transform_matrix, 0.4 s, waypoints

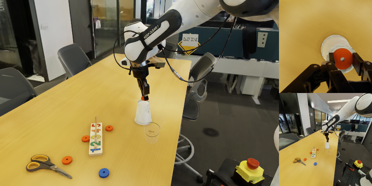R 617 -181 140, -11 -18 -98, -83 55 -1, 36. Camera 90 485 555, 58 -69 -43, -75 -66 3
matrix: -0.541 -0.834 -0.108 0.617 -0.815 0.551 -0.181 -0.181 0.210 -0.010 -0.978 0.140; gripper: 0.036

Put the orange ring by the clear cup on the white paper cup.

matrix: -0.540 -0.835 -0.110 0.617 -0.816 0.551 -0.174 -0.180 0.205 -0.004 -0.979 0.141; gripper: 0.000
